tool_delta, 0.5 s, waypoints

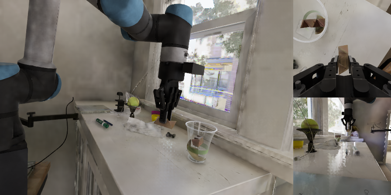R 69 113 486, -1 100 1, -59 0 -81, 19. Camera 248, 1 13 99, 99 -11 0

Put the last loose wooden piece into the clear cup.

R580424467500501499481
